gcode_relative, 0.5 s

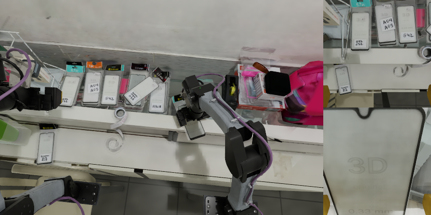R 343 -144 20, -4 -1 -100, 42 -91 0, 89. L 277 359 308, 49 2 -87, 1 -100 -1, 93. Camera 54 -26 879, 36 2 -93, 10 -99 1

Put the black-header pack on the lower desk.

T1 G91 G1 X-0.6 Y-0.1 Z-1.0 A-0.1 B-0.2 C0.0 S87.9
